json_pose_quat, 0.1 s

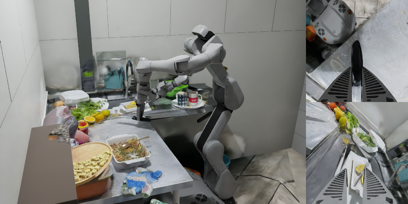R 316 -286 80, 81 -32 -48, 7 -77 63, 49. L 473 33 68, 10 -9 -99, 68 73 0, 26. Camera 986 1682 810, -33 -88 -34, -94 35 0
{"right": {"position": [0.316, -0.286, 0.080], "rotation": [0.284, 0.841, 0.185, 0.422], "gripper": 0.049}, "left": {"position": [0.473, 0.033, 0.068], "rotation": [0.065, 0.366, 0.928, -0.025], "gripper": 0.026}}

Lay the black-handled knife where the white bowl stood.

{"right": {"rotation": [0.285, 0.841, 0.185, 0.422], "gripper": 0.050}, "left": {"position": [0.474, 0.034, 0.069], "rotation": [0.066, 0.363, 0.929, -0.025], "gripper": 0.000}}
